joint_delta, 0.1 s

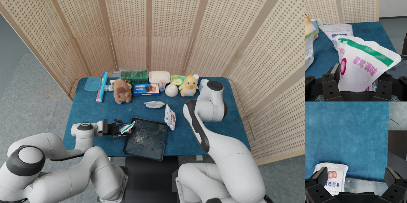R joints 0 -41 0 -154 -1 111 45, 319 -254 298, -4 -1 -100, -100 -1 4, 85. L joints -56 -37 99 -167 -36 128 106, 289 182 147, 16 -95 -28, -99 -14 -8, 50. Camera -84 18 1201, 49 0 -87, 3 -100 2

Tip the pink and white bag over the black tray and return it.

L509500519502530532577499
